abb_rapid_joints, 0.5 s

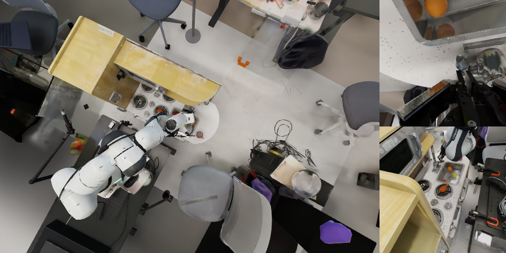R joints -25 64 3 -98 0 194 -11, 679 -270 79, 49 -16 -86, 22 97 -6, 10. Camera 492 -351 1275, 7 4 -100, 49 -87 0
MoveAbsJ [-24.6,63.8,2.6,-98.4,-0.5,194.4,-11.3], vmax, fine, tool0;
g_MoveTo 10.3;

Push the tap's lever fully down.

MoveAbsJ [-26.6,65.6,4.0,-99.0,-1.8,197.7,-11.9], vmax, fine, tool0;
g_MoveTo 10.2;
